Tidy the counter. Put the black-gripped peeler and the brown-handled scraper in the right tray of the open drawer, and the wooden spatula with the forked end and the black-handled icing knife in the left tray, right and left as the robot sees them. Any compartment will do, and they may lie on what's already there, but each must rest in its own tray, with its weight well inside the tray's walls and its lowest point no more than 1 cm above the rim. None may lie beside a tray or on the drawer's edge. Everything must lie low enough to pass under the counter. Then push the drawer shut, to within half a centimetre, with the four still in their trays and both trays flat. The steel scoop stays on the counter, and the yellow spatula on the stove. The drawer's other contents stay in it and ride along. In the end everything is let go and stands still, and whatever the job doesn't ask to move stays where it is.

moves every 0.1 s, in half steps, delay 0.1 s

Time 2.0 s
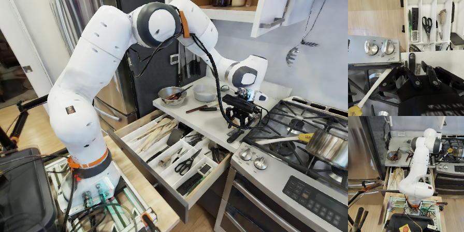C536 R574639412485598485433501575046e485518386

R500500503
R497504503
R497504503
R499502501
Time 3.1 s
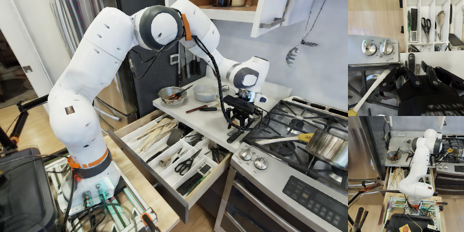C536 R573644412482597485432499574046e486520386

R511562503
R513548505502500493500
R514532506502500493500
R513524505502500493500
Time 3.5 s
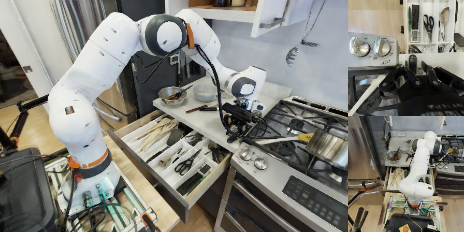C536 R573652412482597485432499573046e489524387

R513516505
R511512503
R511510503
R510508505
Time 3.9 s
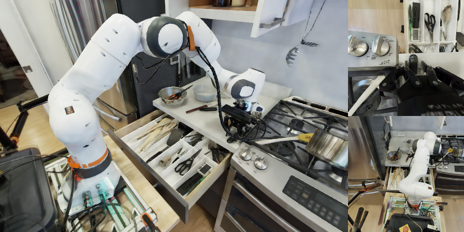C536 R573653412483597485432499573046e489525387

R510506505
R510506505
R511506503
R507506502
R503504500
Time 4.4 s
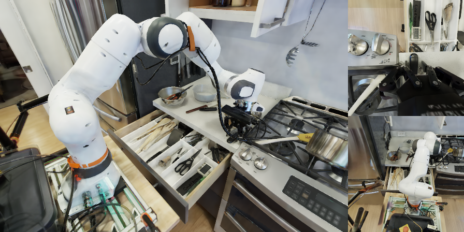C536 R574654412484598486432500573046e489525388

hold
hold
hold
hold
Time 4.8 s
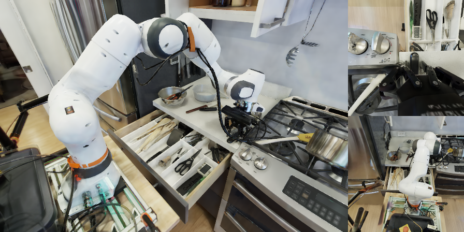C536 R574655412485598486432500573046e489526388

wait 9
R499496501500500500460
R499496501500500500460
R499496501500500500460
R499496501500500500466
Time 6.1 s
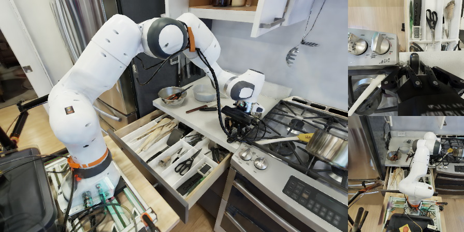C536 R574655412485598486432500573031e489526388

R499496501500500500469
R497496500500500500469
R499496501500500500469
R499498501
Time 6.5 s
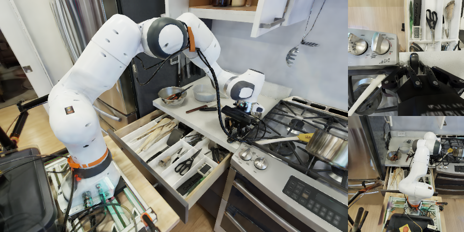C536 R574654412485598486432500573031e489525388

hold
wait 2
R490466501
R479430501
R441406500
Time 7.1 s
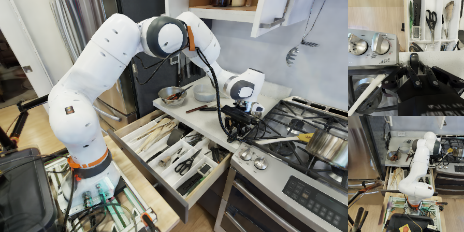C536 R574653413485598486432500573031e488523387

R402392497501500499490
R353418494501500499490
R319450490502498496490
R302480486502498493490
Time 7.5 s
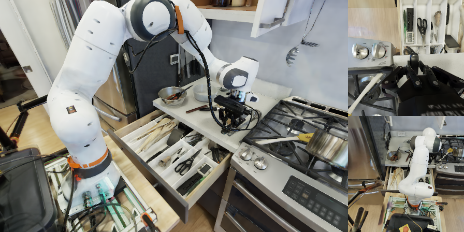C536 R559640416486598489433498574031e477509384

R294498483503496492490
R296500482502496490490
R301498485503496489490
R307494488503496489490
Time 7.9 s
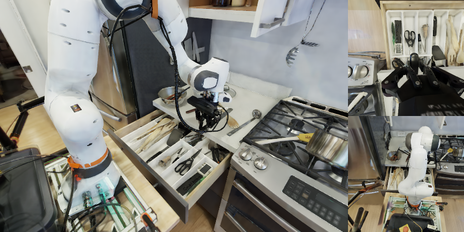C536 R529642416488599491432498574031e462496379

R311490492506496489490
R315488494508496488490
R319488495508496488490
R322490498508496488490
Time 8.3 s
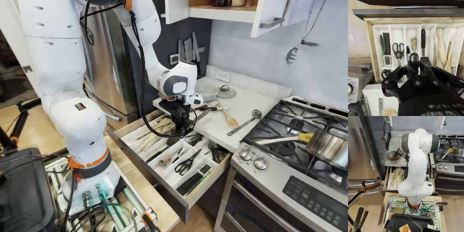C536 R498644415491599493432499573031e448489373

R324490501508496488490
R341510505508498488490
R355530508509498489490
R396564511507498490490
